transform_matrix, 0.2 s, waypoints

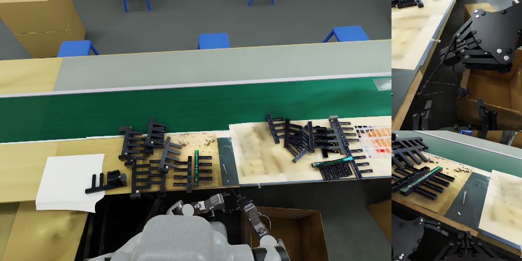R 274 -261 68, 88 31 -36, 38 -92 14, 2. L 260 -221 -1, 16 -89 -42, -99 -17 -1, 70. Camera 35 -49 1203, 48 -1 -87, -6 -100 -2
right matrix: 0.283 0.379 0.881 0.274 0.256 -0.915 0.311 -0.261 0.924 0.137 -0.356 0.068; gripper: 0.002
left matrix: 0.062 -0.985 0.160 0.260 -0.416 -0.171 -0.893 -0.221 0.907 -0.011 -0.421 -0.001; gripper: 0.070

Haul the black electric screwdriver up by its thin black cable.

right matrix: 0.272 0.382 0.883 0.276 0.254 -0.914 0.317 -0.257 0.928 0.138 -0.346 0.073; gripper: 0.000
left matrix: 0.065 -0.985 0.159 0.260 -0.413 -0.172 -0.894 -0.221 0.908 -0.007 -0.418 -0.001
